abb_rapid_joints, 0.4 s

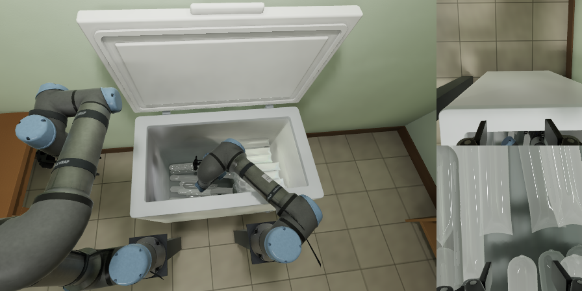R joints -54 -195 -71 -1 97 -44, 508 -9 112, -2 13 -99, 99 -15 -4, 64. L joints 93 -79 95 74 90 92, 351 409 910, 0 0 -100, 100 0 0, 64. Camera 78 1 1688, 38 -9 -92, -11 -99 5
T_ROB_R: MoveAbsJ [-53.5,-194.8,-70.6,-1.1,96.8,-44.5], vmax, fine, tool0;
T_ROB_R: g_MoveTo 64.2;
T_ROB_L: MoveAbsJ [92.6,-79.1,95.4,73.8,90.2,92.3], vmax, fine, tool0;
T_ROB_L: g_MoveTo 64.4;

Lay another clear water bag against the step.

T_ROB_R: MoveAbsJ [-50.2,-191.2,-65.9,-24.1,101.9,-44.8], vmax, fine, tool0;
T_ROB_R: g_MoveTo 64.4;
T_ROB_L: g_MoveTo 63.8;
